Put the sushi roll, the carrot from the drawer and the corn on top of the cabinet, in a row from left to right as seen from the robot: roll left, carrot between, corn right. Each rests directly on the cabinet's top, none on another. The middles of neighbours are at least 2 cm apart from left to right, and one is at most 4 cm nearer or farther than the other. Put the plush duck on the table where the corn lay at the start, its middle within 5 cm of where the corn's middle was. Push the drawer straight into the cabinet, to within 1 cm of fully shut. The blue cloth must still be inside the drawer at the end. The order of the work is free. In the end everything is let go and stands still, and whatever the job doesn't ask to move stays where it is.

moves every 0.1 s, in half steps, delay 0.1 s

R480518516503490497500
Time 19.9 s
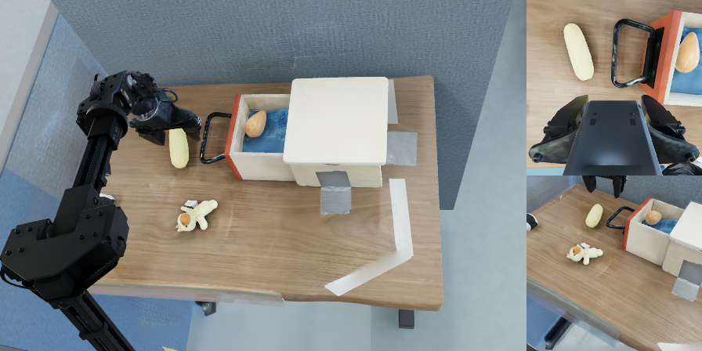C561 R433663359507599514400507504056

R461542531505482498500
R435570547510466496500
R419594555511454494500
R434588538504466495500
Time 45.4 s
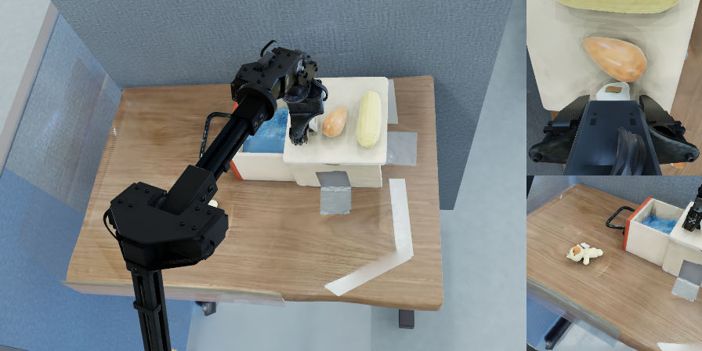C561 R486663354498599517510484598052

R428462466495480496500
R395488456496466494500
R368506452493452495500
R361514453493444495500
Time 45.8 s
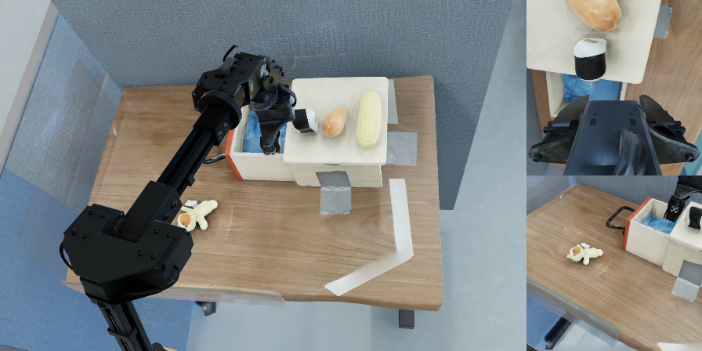C561 R471660346496599511493489599052

R366534453493444495500
R370550454493442495500
R391576461491448496500
R414598466489456495500
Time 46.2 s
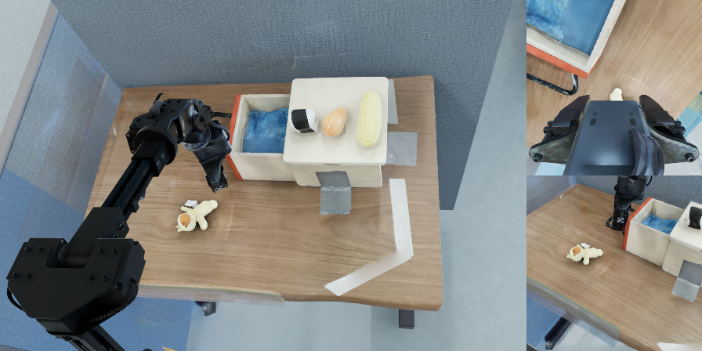C561 R450669340496600506463493593052

R450584479491472496500
R476564486491484496500
R492532494496494498500
R497512497
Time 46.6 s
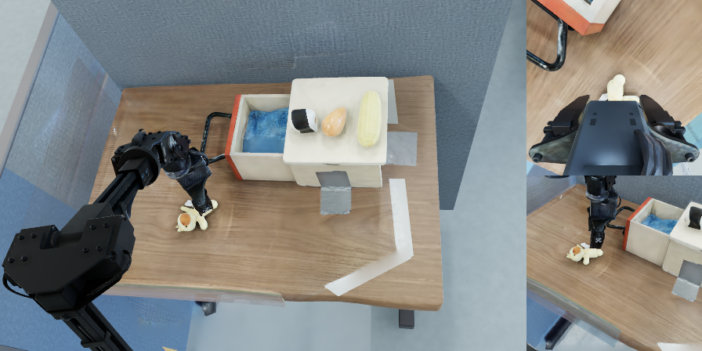C561 R441682338497600502449496586052

hold
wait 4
R497520501500496500500
R498542504501494498500
R496550498498498499500
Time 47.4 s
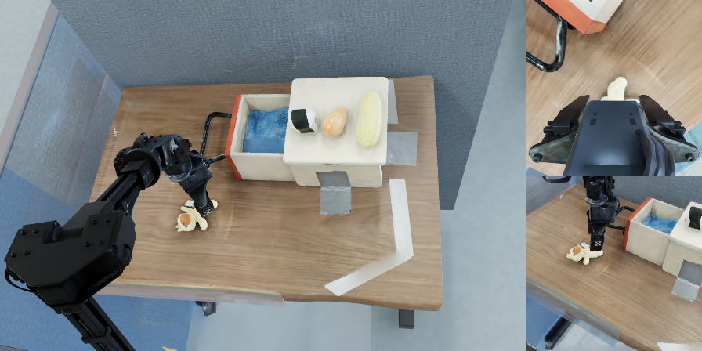C561 R440684339497600504447495585052

R495548496495502502500
R497536497
R499526497
R498512499500500500460
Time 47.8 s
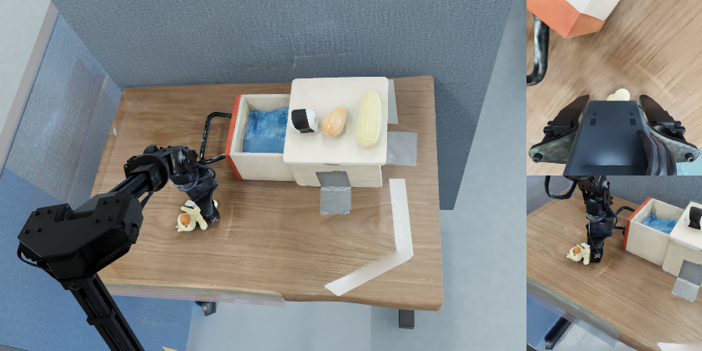C561 R440693338497600501446497584052

R500504500500500500460
R500500500500500500467
R501500498500500500487
R501500498500500500495
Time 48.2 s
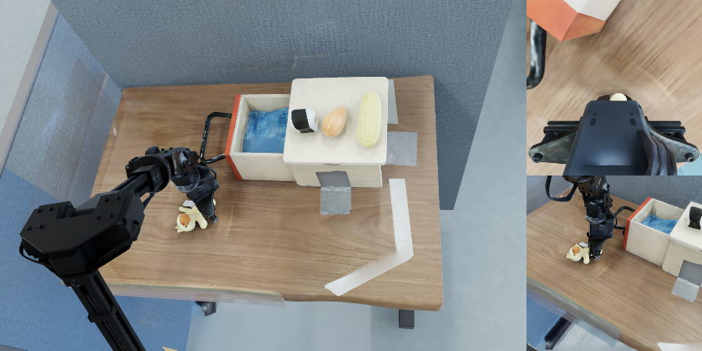C561 R440694338497600502446497584012

R500500500500500500495
R499500502500500500495
R501468507503500499490
R502436512505500498490
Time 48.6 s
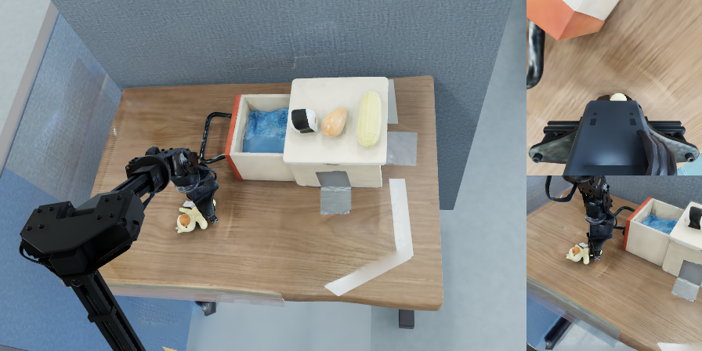C561 R440694338497600501446497584012

R501426509
R500428506
R500454506
R501476507
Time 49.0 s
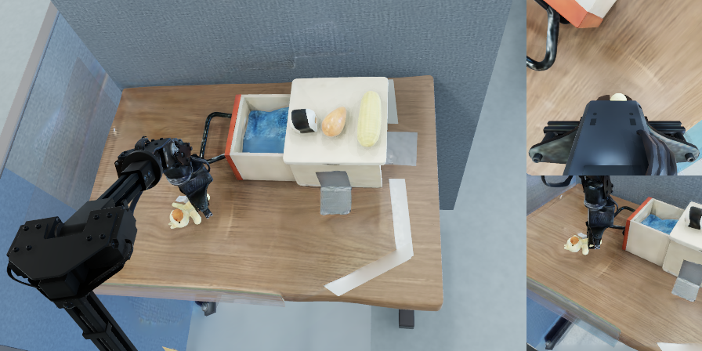C561 R440684338498600501445497584012

R500490504
R501492503
R499494502
R499494502
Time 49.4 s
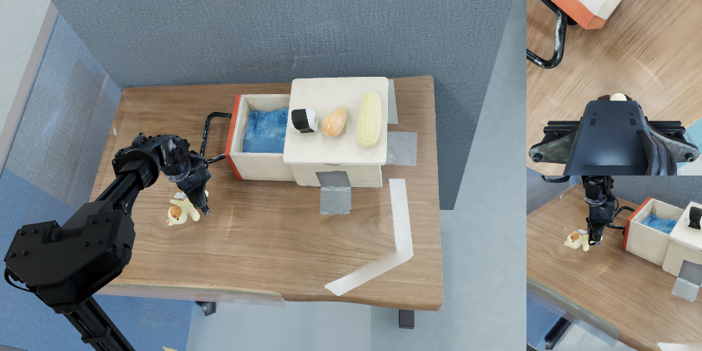C561 R440683338498600501446498584012

R501494503
R501496503
hold
hold
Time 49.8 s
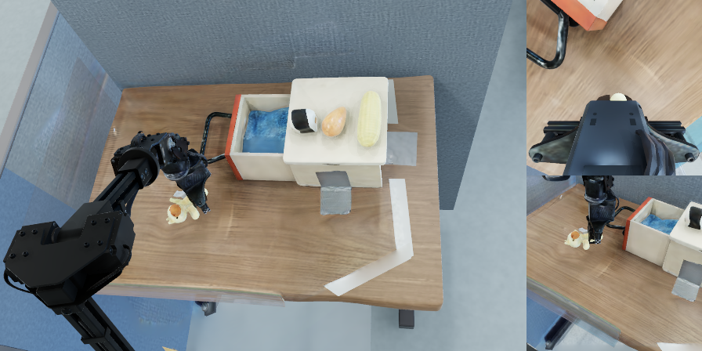C561 R440682338498600502446497584012

hold
R492492518497504501490
R486484538496510500490
R476462574497522501490
R467444595497530501490
R467440599500534500490
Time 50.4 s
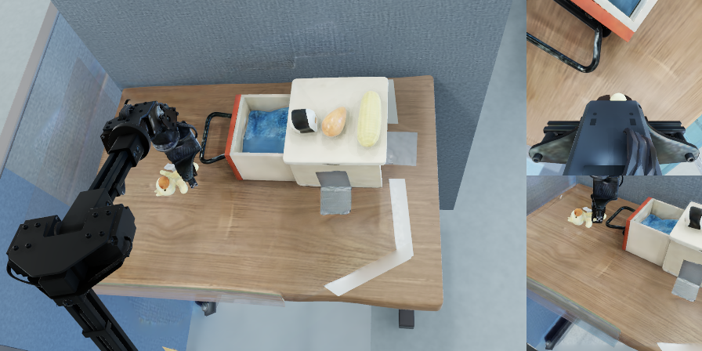C561 R438673348498600503457497590012

R468446593498532499490
R474494572498526499490
R481538557498522499490
R490600530494524500490
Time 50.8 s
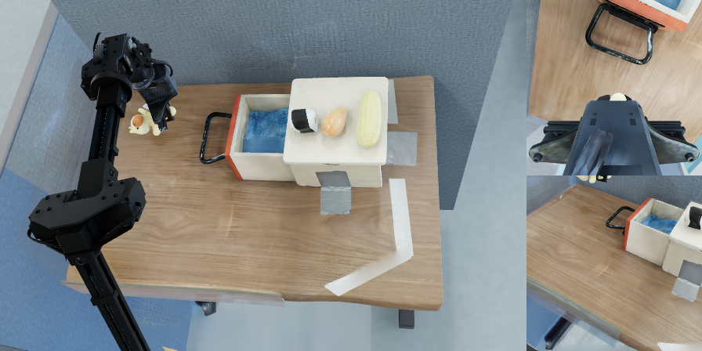C561 R433663364498600506479494597012

R494638519494528500490
R493632506495522502490
R493612495492516503490
R496582494495508502490
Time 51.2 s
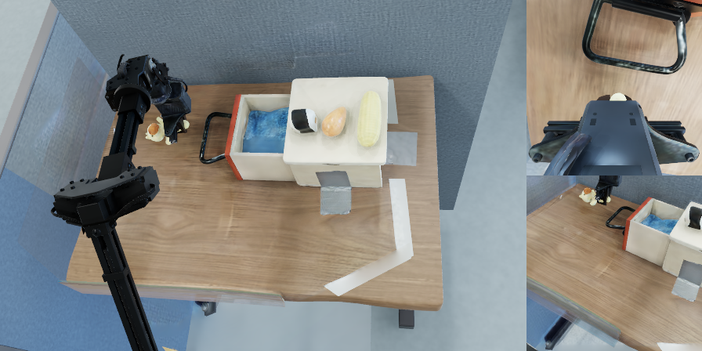C561 R432682368499600505495495600012

R498560495
R498546495
R500534496
R499524497499500502527
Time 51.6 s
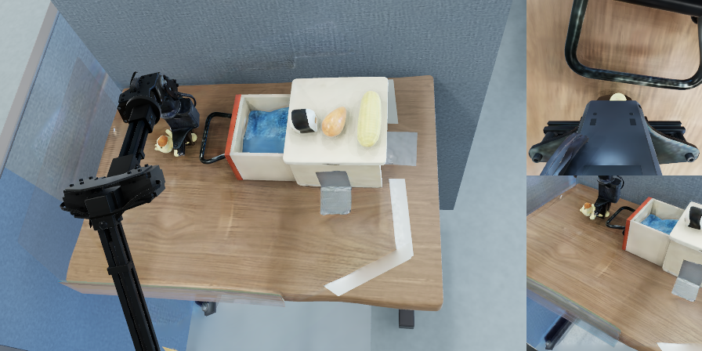C561 R432691368499600504497496600012

R497516497499500502527
R497512497499500502520
R499512497
R499512497
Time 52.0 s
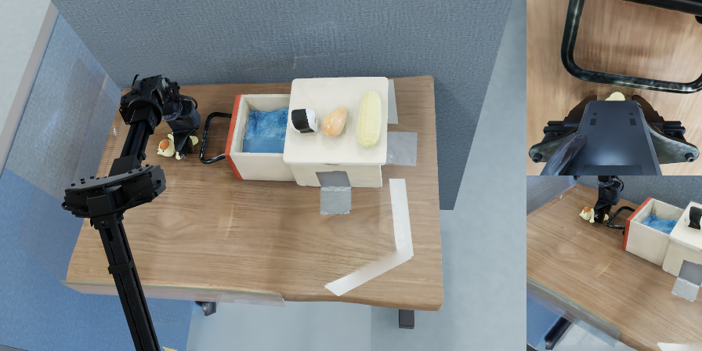C561 R432692368499600504497496600037

R499512497
R499508497
R499506497
hold
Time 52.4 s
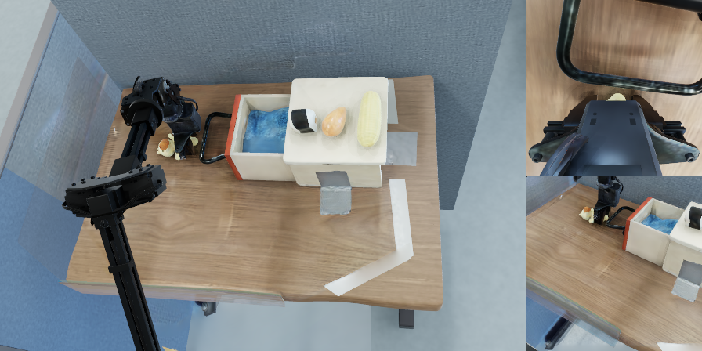C561 R432693368498600503498497600037

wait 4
R498464504
R496426509504500500500
R506394507504504480500
R514372504504508458500
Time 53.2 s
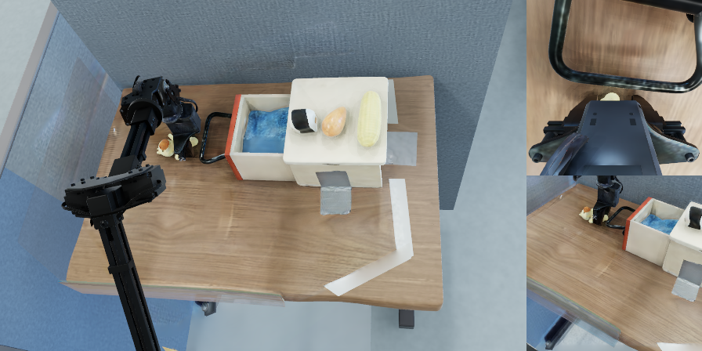C561 R433690366500600500499500600037

R519392501504508450500
R523428492502508449500
R553490481496510438500
R578536474491512429500
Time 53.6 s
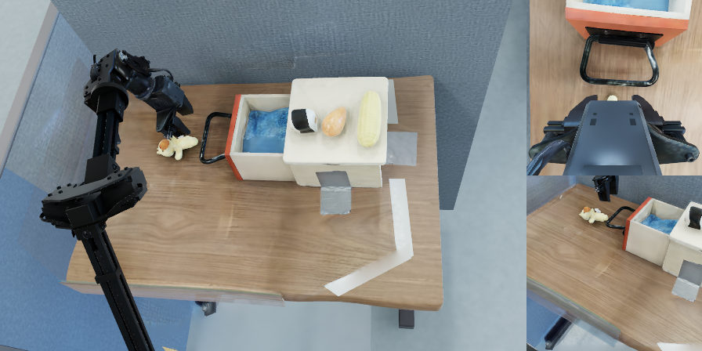C561 R440669366540591502506495600037

R579544477490510450500
R572542482492506477500
R564512492499504491500
R560486497505504498500
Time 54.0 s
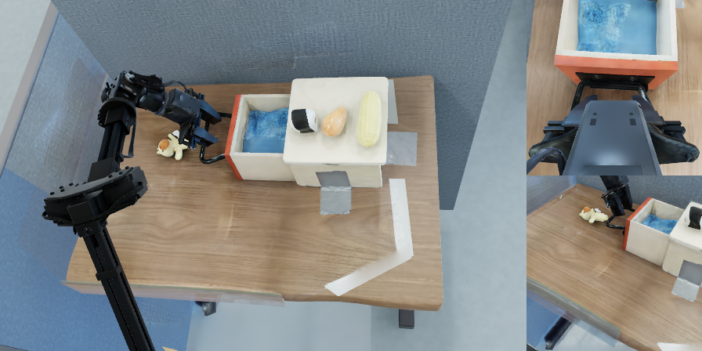C561 R451675362560580497507499600037

R570482494
R579488492
R593486491
R600490488499506497500
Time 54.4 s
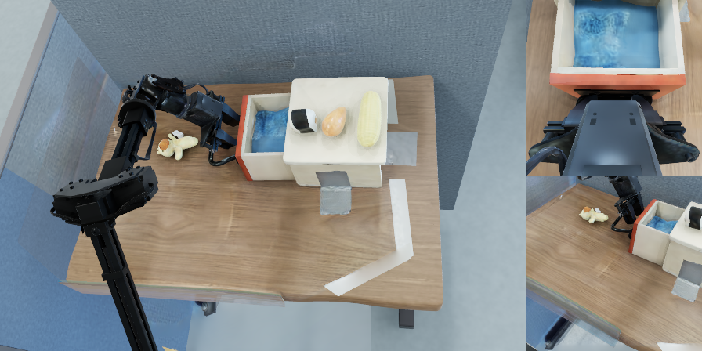C561 R460676362560580498507498600037

R603490487499506497500
R601490486499506497500
R591492484501506498500
R578492485501506498500
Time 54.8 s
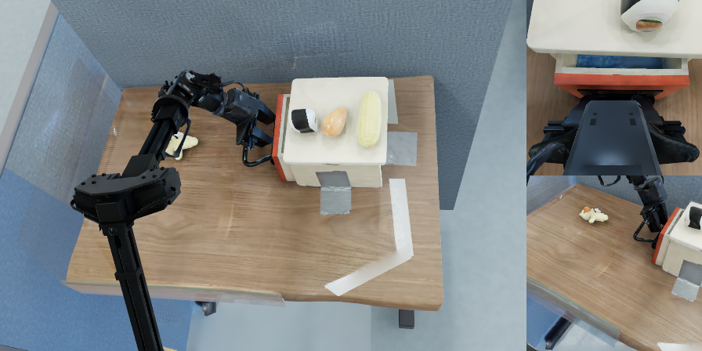C561 R474676360560580497507498600037

R564490488500506496500
R554490490
R540492493
R529492493
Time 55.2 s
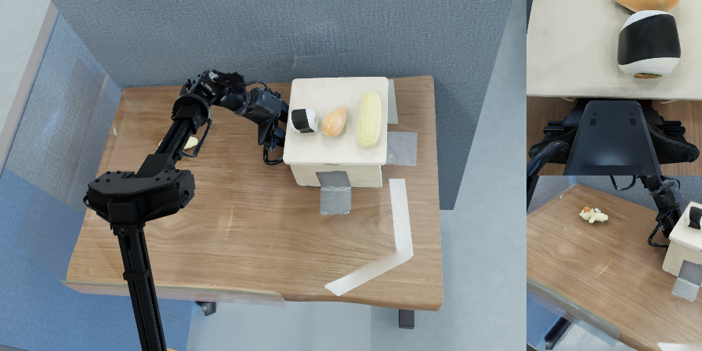C561 R480676359560580496508498600037

R496482500503502499500
R466476508504504502500
R442454508502504501517
R427434509503504499517
R431434515507500499511
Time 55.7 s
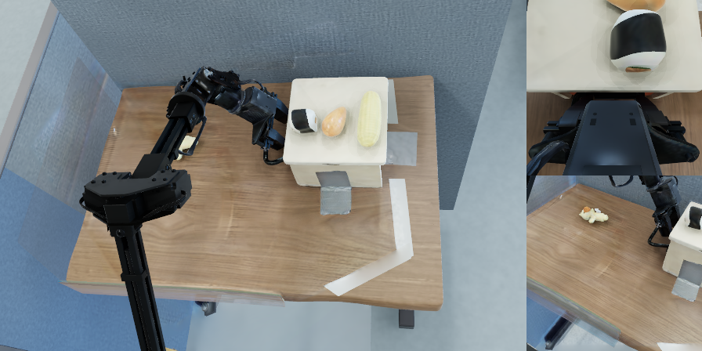C561 R474671359560580493511500599053

R447446513506498500500
R476466505
R492482503
R500488500
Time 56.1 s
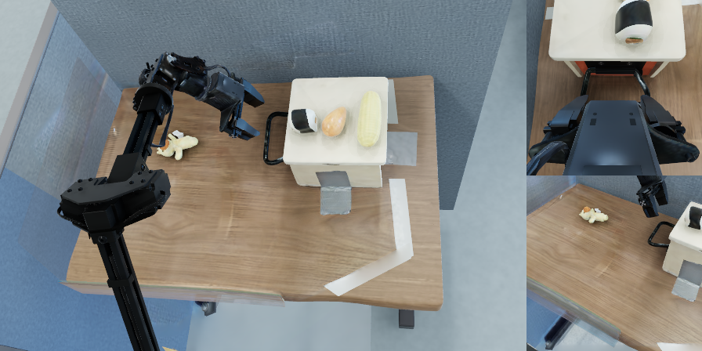C561 R468666361560580496510498599055

R501488498
R498488499
R500490500
R500492500
R501494498
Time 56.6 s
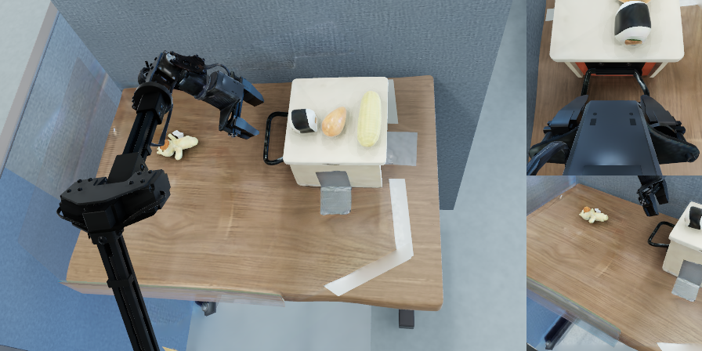C561 R468665360560580496510497599055

hold
hold
hold
hold
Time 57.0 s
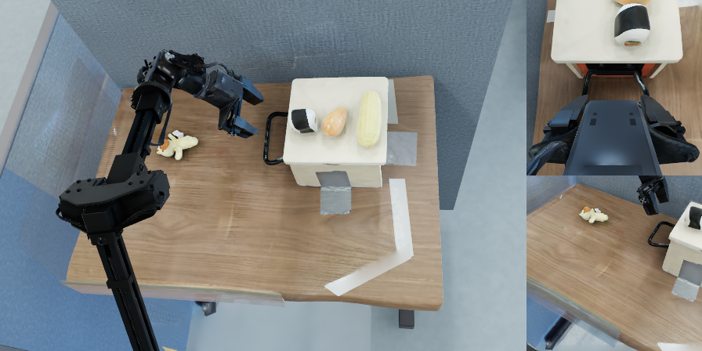C561 R468664360560580496511497599055

hold
hold
hold
hold
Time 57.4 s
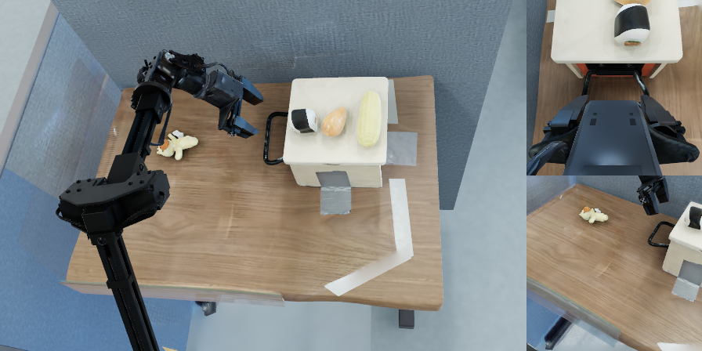C561 R468664360560580496511497599055

hold
hold
hold
hold
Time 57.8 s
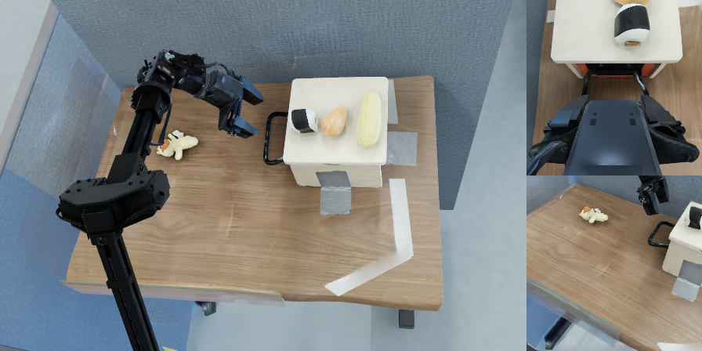C561 R468664360560580496511497599055

hold
hold
hold
hold
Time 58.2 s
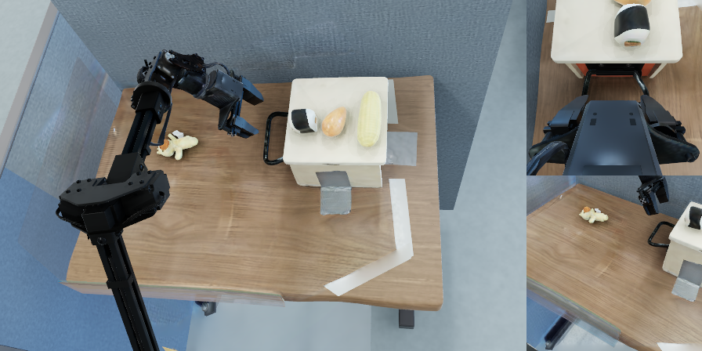C561 R468664360560580496511497599055

done
